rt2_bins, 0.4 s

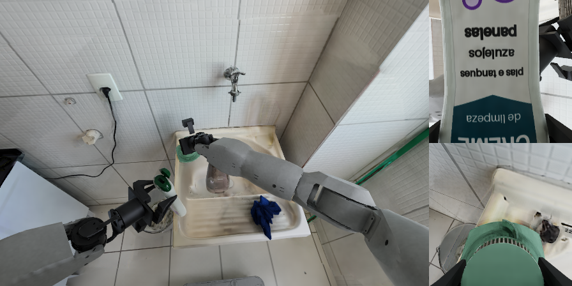R 686 124 87, 60 37 -71, 41 -90 -13, 55. L 407 177 231, 63 -69 -37, 74 67 1, 72. Base. Head -5 55. Camera 166 55 784, 59 -6 -81, -9 -100 1

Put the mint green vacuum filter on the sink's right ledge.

0 122 133 136 127 129 130 117 128 128 128 128 128 128 165 128 128 128 128 128
